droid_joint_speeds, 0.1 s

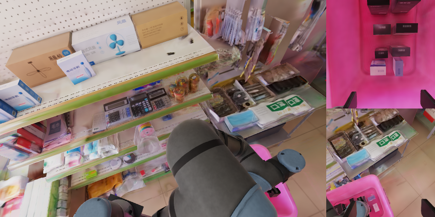R joints -72 -54 -111 -77 81 15, 378 -357 142, 49 -1 -87, 2 -100 2, 88. L joints -136 -140 -94 -35 90 200, 358 -261 -438, 0 0 -100, 91 41 0, 87. Camera 71 3 468, 53 31 -79, 31 -94 -16

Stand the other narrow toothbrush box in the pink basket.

[0.00, 0.00, 0.00, 0.00, 0.00, 0.00, 0.00, 0.00, 0.00, 0.00, 0.00, 0.00, 0.00, 0.00]
